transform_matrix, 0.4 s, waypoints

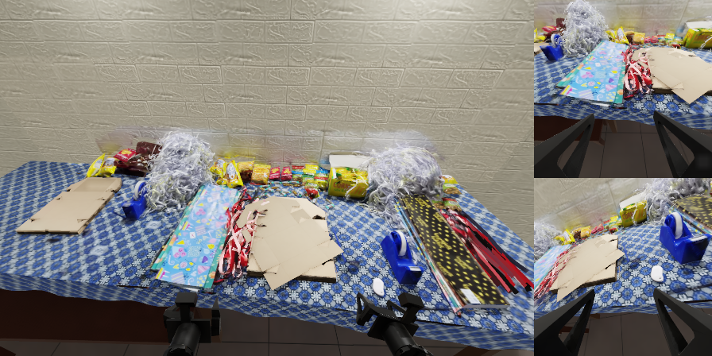R 443 -242 127, 94 1 -35, -11 -95 -31, 89. L 444 243 122, 92 0 -38, -1 -100 -1, 89. Base. Head 0 36. Camera 156 60 753, 81 0 -58, 0 -100 0
right matrix: 0.335 -0.109 0.936 0.443 -0.324 -0.946 0.006 -0.242 0.885 -0.305 -0.353 0.127; gripper: 0.089
left matrix: 0.380 -0.006 0.925 0.444 -0.008 -1.000 -0.003 0.243 0.925 -0.007 -0.380 0.122; gripper: 0.089
base: 0.000 0.000 0.000
head: 0.000 0.620

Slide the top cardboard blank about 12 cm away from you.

right matrix: 0.335 -0.107 0.936 0.443 -0.324 -0.946 0.008 -0.242 0.885 -0.306 -0.351 0.127
left matrix: 0.379 -0.006 0.925 0.444 -0.008 -1.000 -0.003 0.243 0.925 -0.007 -0.379 0.122
base: 0.020 0.000 0.000
